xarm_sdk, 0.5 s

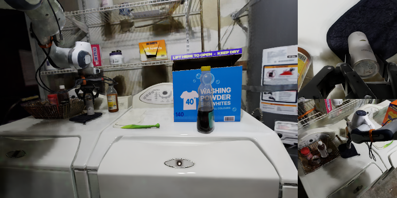R 589 460 89, 8 21 -97, -93 38 1, 40. Camera 185 -467 250, 69 71 -17, 71 -70 -7
arm.set_servo_cartesian([588.7, 459.9, 89.1, 179.4, 12.8, -112.4])
arm.set_gripper_position(415)

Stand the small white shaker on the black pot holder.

arm.set_servo_cartesian([589.0, 463.6, 91.4, 180.1, 15.1, -111.9])
arm.set_gripper_position(0)
